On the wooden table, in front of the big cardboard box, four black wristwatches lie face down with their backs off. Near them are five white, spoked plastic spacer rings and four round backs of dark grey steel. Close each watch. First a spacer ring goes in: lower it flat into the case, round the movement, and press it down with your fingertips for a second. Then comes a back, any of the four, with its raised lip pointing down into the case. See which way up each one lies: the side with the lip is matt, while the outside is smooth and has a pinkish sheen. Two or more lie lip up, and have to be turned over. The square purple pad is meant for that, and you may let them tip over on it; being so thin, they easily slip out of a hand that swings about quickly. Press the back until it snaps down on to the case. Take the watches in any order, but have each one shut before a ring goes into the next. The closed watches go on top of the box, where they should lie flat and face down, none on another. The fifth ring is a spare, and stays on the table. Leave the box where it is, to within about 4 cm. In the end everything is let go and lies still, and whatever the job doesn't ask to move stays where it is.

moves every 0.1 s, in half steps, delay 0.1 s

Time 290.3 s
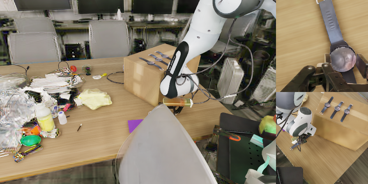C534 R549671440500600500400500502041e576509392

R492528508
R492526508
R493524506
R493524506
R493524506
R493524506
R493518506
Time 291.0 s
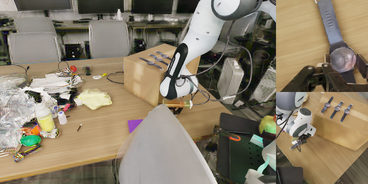C534 R549673440500600500400500502041e575510393

R493518506
R493518506
R493518506
R493518506
R493518506
R493518506
R493518506
R493518506
R493518506
R493506506500502500519
R493494506500502500519
R493494506500502500519
R495494505500502500513
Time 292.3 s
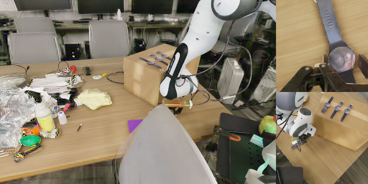C534 R549673440500600500400500502051e575510393

R499496502510494500505
R500496502521486501500
R502496500531478501500
R506498492535472500500
R510496491537472499500
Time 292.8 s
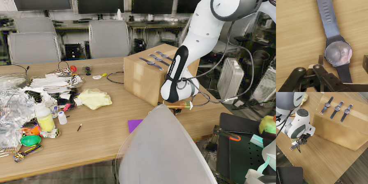C534 R547673442497599510400497496060e574511392

R513496495537470499500
R514500497530476497500
R514504499524482496500
R513508501517486496500
R510504506512490497500
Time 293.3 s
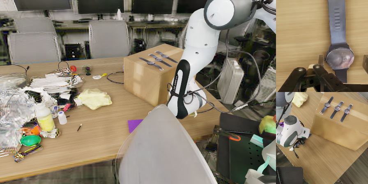C534 R548674441493596528402498482060e568515388

R508500506507494496500
R508494506505496497500
R504492507503496497500
R503492505503496497500
R503492505
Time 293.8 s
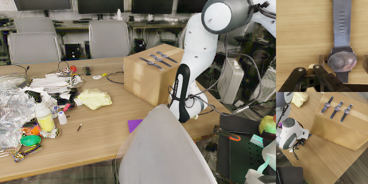C534 R549675441492595530402499480060e566517387

R503492503
R502494501
R501496498
R503498497
R503498497
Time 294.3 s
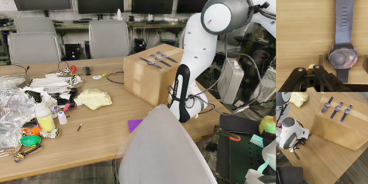C534 R549674442493595532402500478060e565517386

hold
hold
hold
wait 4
R500498500500500500460
R500498500500500500460
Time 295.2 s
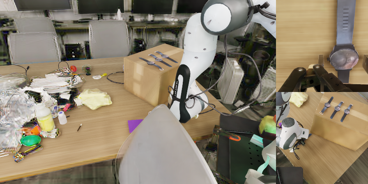C534 R549674441493595532403501478060e565517386

R500498500500500500460
R500498500500500500460
R500498500500500500460
R500498500500500500460
R498498500500500500460
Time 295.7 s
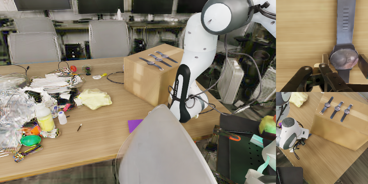C534 R549674441493595532403501478048e566517386

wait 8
R500488498
R500474498
R503448497
R507426496
R519392487
R531368476498496499490
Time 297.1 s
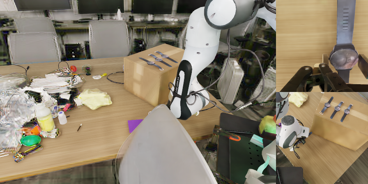C534 R549668442492594533402500478048e567511384

R544348471495494497490
R552336469495492497490
R555330480493490498490
R551328490494490499490
R548330503494490501490
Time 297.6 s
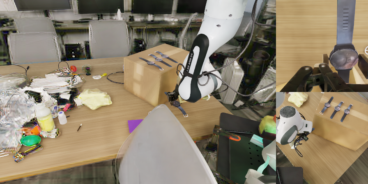C534 R556642441493594533403501474048e578489374

R542330512496490501490
R537336526497488503490
R529340536497488503490e638418423
R522352563495486503490e634440457
R520358590495488505490e628456485
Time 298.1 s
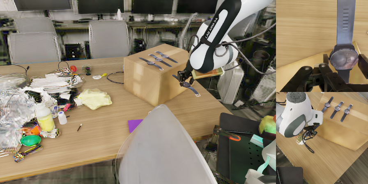C534 R565615446493594532405503469048e596471360

R512384606498492507490
R500408617499494506490
R491428622503492505490
R487446604504492501490
R484460611506492499490
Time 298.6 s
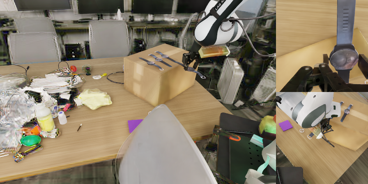C534 R570600458489595528406499466048e609467359

R484472617507492496490
R483478632507492496490
R485486615507494496490
R484492617505492497490
R480498620505492497490
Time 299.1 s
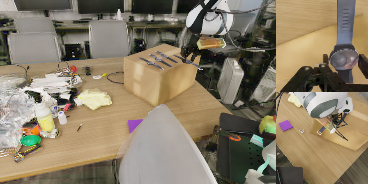C534 R570596474487595528407498463048e601471364

R478500629505492497490
R479500614505492497490
R477506615504492499490
R475508617504492499490
R473510626504492499490
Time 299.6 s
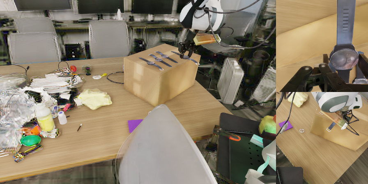C534 R569596489487595528408500460048e594477371

R476510611504492499490
R474514613502492500490
R473516616502490501490
R470516623502490501490
R472516606502492501490
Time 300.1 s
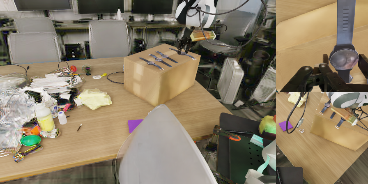C534 R569596505487595528409500458048e590485381

R471520608502492501490
R468522611502490501490
R468524621500488502490
R470526604500490502490
R471532606501490504490
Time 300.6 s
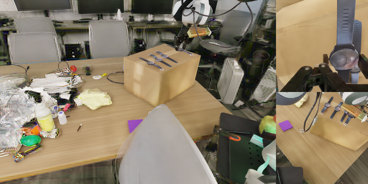C534 R569596521487595528410501456048e588495391

R467536609501490504490
R464538614501488504490
R467538599501490504490
R468556578501492504490
R468568555501494506490
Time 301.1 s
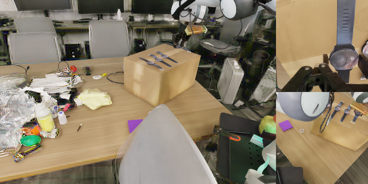C534 R569597536487595528412502453048e590508402

R466572539499494506490
R466570531499496506490
R469556524499496506490
R472548519499496506490
R473544515499498506490
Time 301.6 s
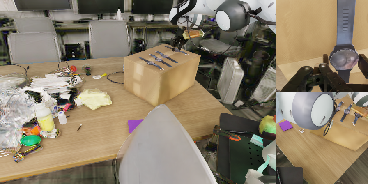C534 R568605541488595528412503452048e591517407

R474544511500498508490
R473544509500498508490
R473544509500498508490
R476546510500498508490
R476540512502498508490
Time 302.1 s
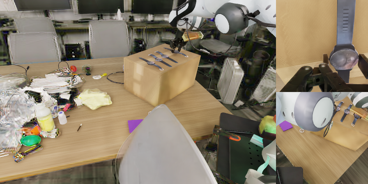C534 R567608541488595528413503452048e591519408

R476536512502498508490
R477530514502498508490
R475528514502498508490
R475526514502498508490
R476528512502498508490
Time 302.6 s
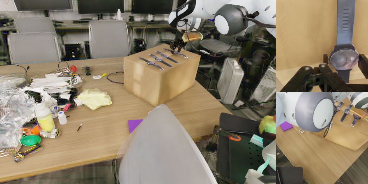C534 R567609541488595527413502452048e591520408

R482526511501498506490
R488518509
R494508508
R497500505
hold
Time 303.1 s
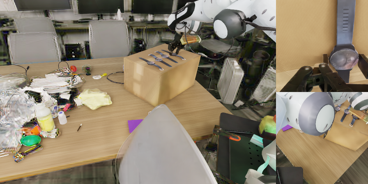C534 R565613542484595528413500451048e591524410

hold
hold
hold
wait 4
R501500496
R501500496500500500514
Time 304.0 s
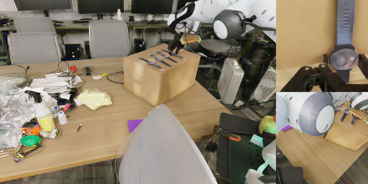C534 R564613543484595528413500451048e592525410

R501500496500500500513
R501500496500500500513
R501500496500500500507
R501498496
R499498494
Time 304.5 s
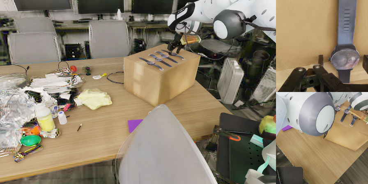C534 R565613543484595528413500451061e592525410

R499496494
R497496495
R499496496
R500496498
hold
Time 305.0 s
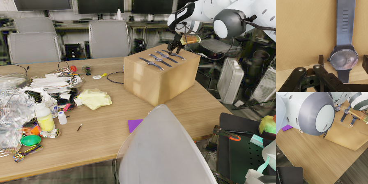C534 R564613543484595528413500451060e591524410

R502496500
R500496500
R500484500
R500474500
R500444498
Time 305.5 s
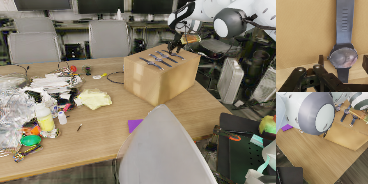C534 R564612543484594529413500451060e591523409

R501416498
R518388479497500497521
R536370462495500495521
R537404460492500494519
R530446464492500494511
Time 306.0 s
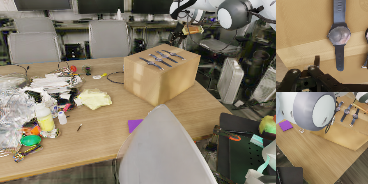C534 R565595543482593531413499451075e592515407

R522484474492500494500
R518508483494500491500
R516512490496500491500
R513508495496500493500
R510500500499500494500
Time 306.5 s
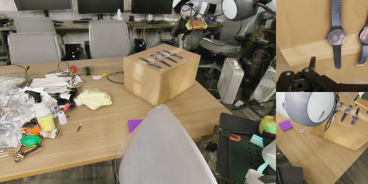C534 R567590539482594528413498450081e592508404

R509496502
R505496503
R501498504
R497498503
R497498503
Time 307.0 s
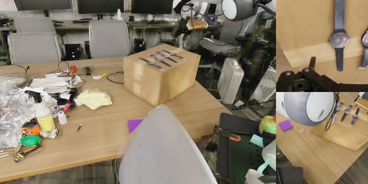C534 R568590538484595528413500450081e592508403

R497498505
R497498505
hold
hold
R501502504
R503504503
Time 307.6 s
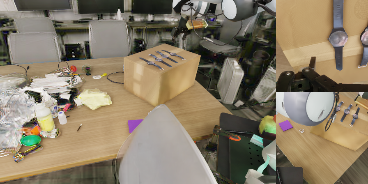C534 R568590539484595528413500450081e592508403

R503504503
R503504503
R503504503
R500504502
R500502502
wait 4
